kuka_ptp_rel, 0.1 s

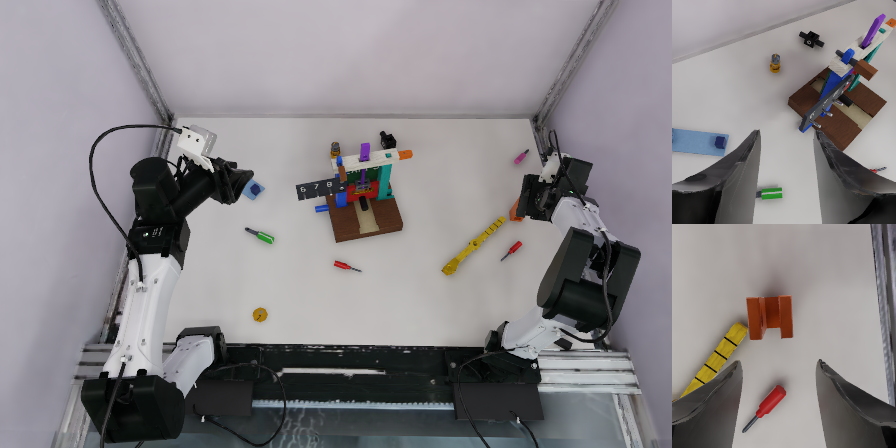R joints -23 92 56 -15 -7 -10, 366 -442 96, 63 -14 -76, -17 -98 3, 52. L joints 4 54 50 -7 37 1, 319 232 319, 82 -55 -14, -54 -84 11, 35. Camera -185 27 990, 49 1 -87, 1 -100 -1

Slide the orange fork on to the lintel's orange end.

R: PTP_REL {A1 -0.03, A2 -0.05, A3 -0.03, A4 0.14, A5 -0.11, A6 -0.02}
L: GRIP(35.2)
